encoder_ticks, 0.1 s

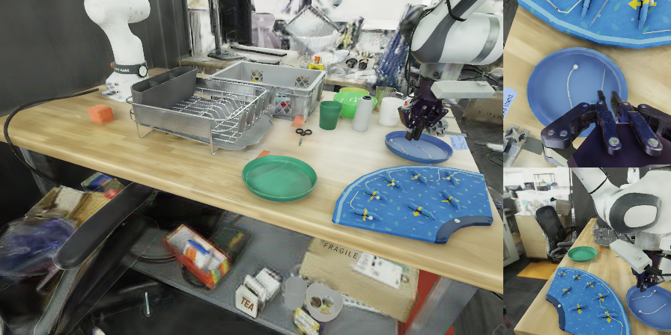R joints -9 41 -11 -102 15 144 -10, 625 -214 63, 2 1 -100, 34 94 2, 16. Camera 179 524 414, 75 -38 -54, -44 -90 2
1949,2519,1923,889,2219,3687,1933,16

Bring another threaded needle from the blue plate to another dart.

1959,2574,1910,947,2213,3669,1981,16
